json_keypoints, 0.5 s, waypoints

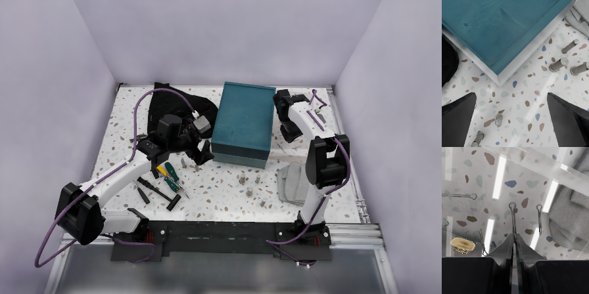R 355 -283 109, 11 -47 -88, -97 -25 2, 4. L 278 60 181, 44 -74 -51, -83 -56 10, 86. Camera -184 -15 979, 50 2 -87, 2 -100 -1
{"right": {"points": [342.4, -226.7, 213.8, 366.7, -280.1, 108.5, 343.9, -286.0, 108.9]}, "left": {"points": [225.0, 148.9, 242.3, 233.6, 30.6, 186.1, 321.5, 89.8, 175.8]}}

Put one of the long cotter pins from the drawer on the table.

{"right": {"points": [218.4, -189.2, 325.7, 273.2, -224.0, 224.3, 259.6, -238.6, 224.0]}, "left": {"points": [225.0, 148.9, 242.5, 233.6, 30.6, 186.2, 321.5, 89.7, 176.0]}}
